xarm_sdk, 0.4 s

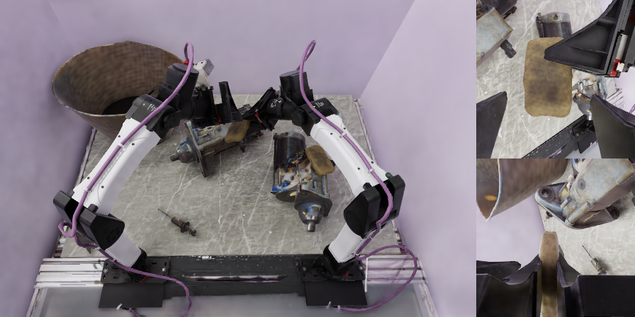R 376 -27 296, 50 64 -58, -22 -55 -80, 11. L 335 29 345, 56 -61 -56, -28 -78 56, 88. Camera -165 20 960, 52 -3 -86, -1 -100 3
right.set_servo_cartesian([376.1, -27.2, 296.2, -126.0, -7.6, -32.2])
right.set_gripper_position(107)
left.set_servo_cartesian([335.4, 29.2, 345.0, 134.8, -37.2, 11.6])
left.set_gripper_position(845)

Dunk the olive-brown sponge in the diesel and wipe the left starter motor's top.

right.set_servo_cartesian([376.7, -27.3, 300.3, -125.1, -8.0, -32.7])
right.set_gripper_position(0)
left.set_servo_cartesian([335.3, 28.9, 345.1, 134.8, -37.2, 11.6])
left.set_gripper_position(846)
